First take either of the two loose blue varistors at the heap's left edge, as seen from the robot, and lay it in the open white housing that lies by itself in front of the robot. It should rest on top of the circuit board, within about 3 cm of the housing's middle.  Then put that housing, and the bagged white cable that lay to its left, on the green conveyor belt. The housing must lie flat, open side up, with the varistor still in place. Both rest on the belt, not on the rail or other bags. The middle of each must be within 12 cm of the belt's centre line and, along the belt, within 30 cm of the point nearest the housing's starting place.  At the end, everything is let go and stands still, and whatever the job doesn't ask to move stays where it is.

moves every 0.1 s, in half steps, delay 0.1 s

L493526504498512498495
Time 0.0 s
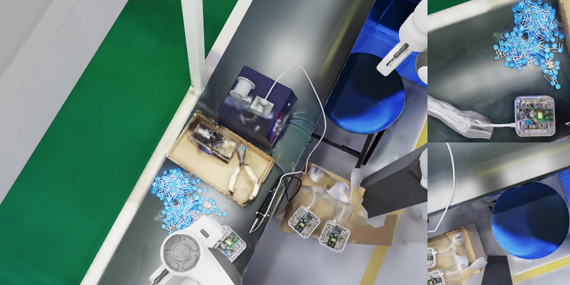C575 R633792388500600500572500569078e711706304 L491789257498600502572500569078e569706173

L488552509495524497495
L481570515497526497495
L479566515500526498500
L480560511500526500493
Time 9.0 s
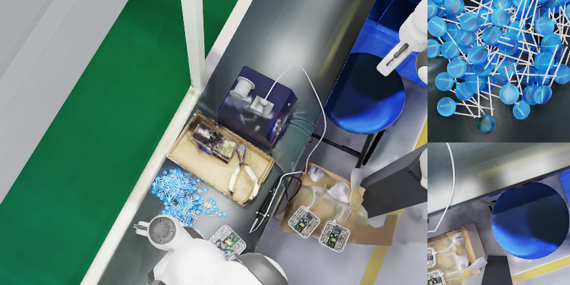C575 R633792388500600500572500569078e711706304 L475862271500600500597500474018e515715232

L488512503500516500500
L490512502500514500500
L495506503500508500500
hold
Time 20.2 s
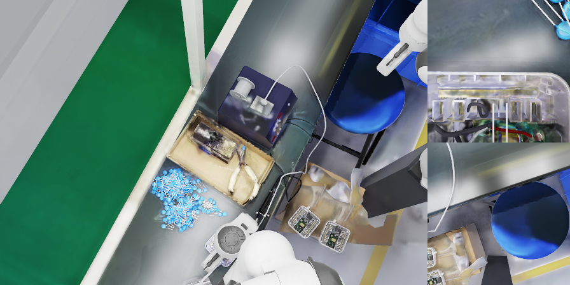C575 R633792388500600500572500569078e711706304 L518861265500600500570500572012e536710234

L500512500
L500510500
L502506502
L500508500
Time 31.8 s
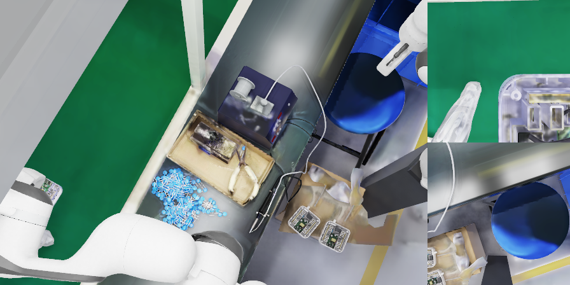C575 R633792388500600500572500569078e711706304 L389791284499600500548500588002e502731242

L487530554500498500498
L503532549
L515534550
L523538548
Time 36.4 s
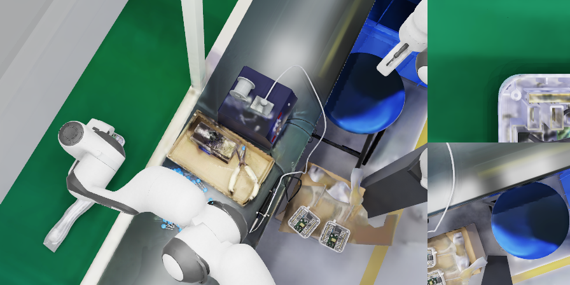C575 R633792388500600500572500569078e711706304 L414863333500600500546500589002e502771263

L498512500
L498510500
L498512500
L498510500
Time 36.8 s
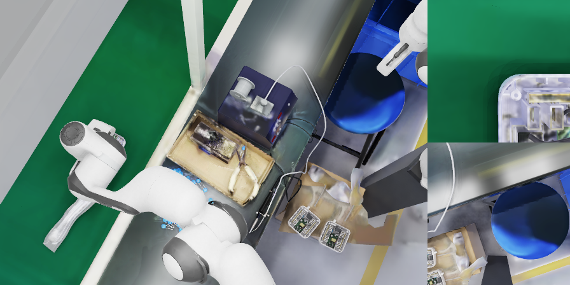C575 R633792388500600500572500569078e711706304 L415865333500600500546500589002e502772263

L496510501
L496512501
L498514500
L500500500
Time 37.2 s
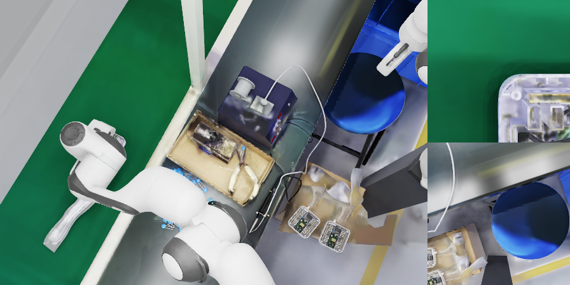C575 R633792388500600500572500569078e711706304 L415866333500600500546500589002e502772263

hold
hold
hold
L500502500500500500519
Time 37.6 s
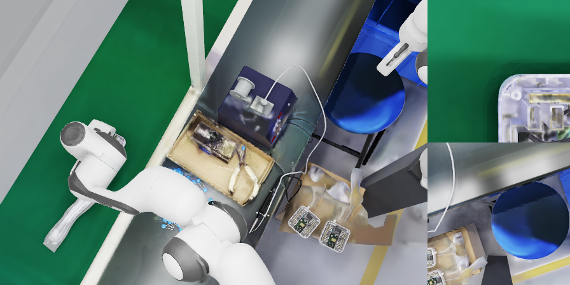C575 R633792388500600500572500569078e711706304 L415866333500600500546500589002e502772263

L500500500500500500519
L500498500500500500516
hold
L502460498
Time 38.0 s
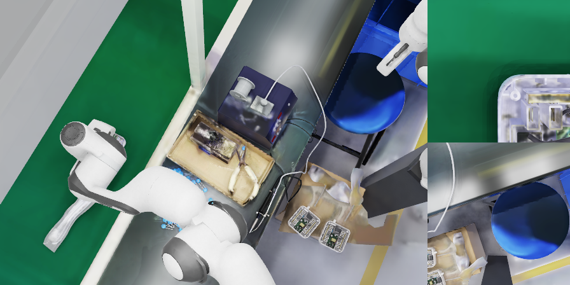C575 R633792388500600500572500569078e711706304 L415865333500600500546500589021e502771263

L502422498
L513396483498500498526
L524406470498500498526
L532422460498502500540
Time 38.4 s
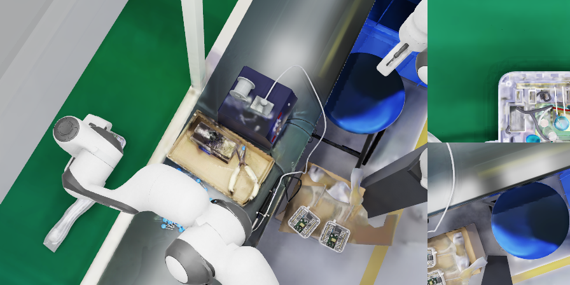C575 R633792388500600500572500569078e711706304 L416847331501600500546500589048e507757262

L534420458498502500530
L521452473498500500519
L506488488
L496514501
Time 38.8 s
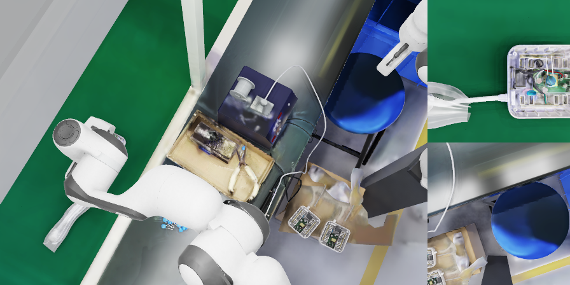C575 R633792388500600500572500569078e711706304 L421835326500600500546500589078e513744260

L497508503
L498496500
L500500498
hold
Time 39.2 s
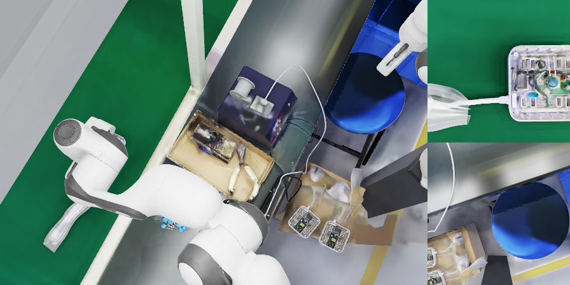C575 R633792388500600500572500569078e711706304 L421837326500600500547500589078e512745260

hold
hold
hold
hold
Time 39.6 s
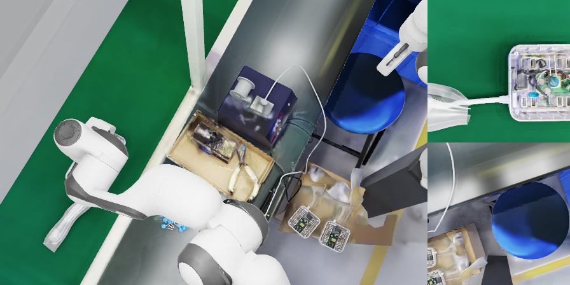C575 R633792388500600500572500569078e711706304 L421837326500600499547500588078e512745260

hold
hold
hold
hold
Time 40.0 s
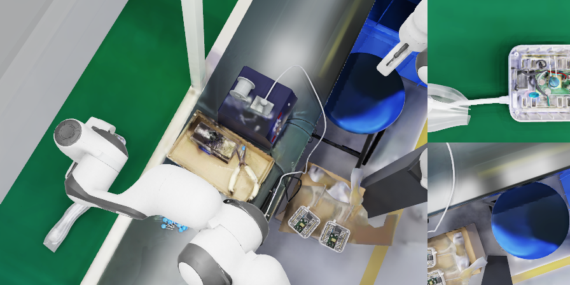C575 R633792388500600500572500569078e711706304 L421837326500600499547500588078e512745260

hold
hold
hold
hold
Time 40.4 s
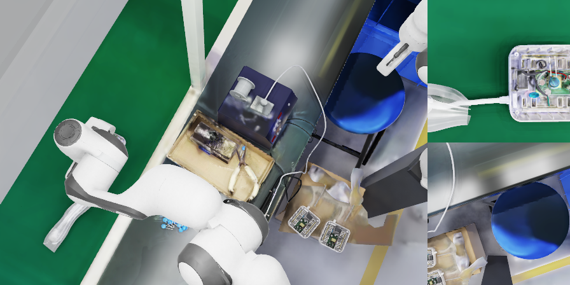C575 R633792388500600500572500569078e711706304 L421837326500600499547500588078e512745260

hold
hold
hold
hold
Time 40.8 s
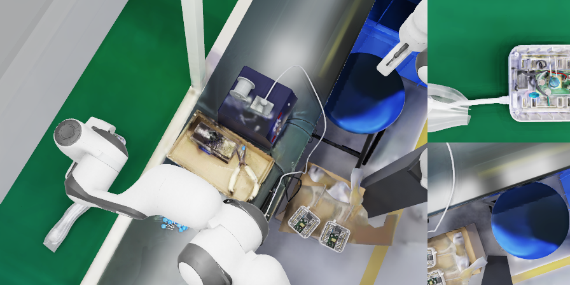C575 R633792388500600500572500569078e711706304 L421837326500600499547500588078e512745260

done
